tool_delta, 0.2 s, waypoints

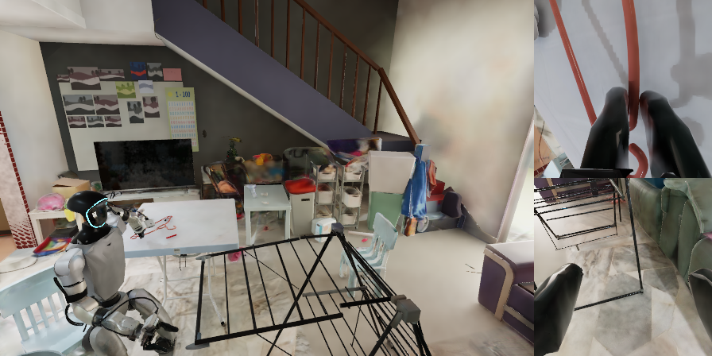R -371 891 783, 95 31 -6, -9 10 -99, 72. L -793 863 1511, -12 80 59, 60 53 -60, 7. Camera 907, 0 31 95, 100 0 0

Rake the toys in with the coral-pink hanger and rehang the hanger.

R500500500 L487515485500504503493
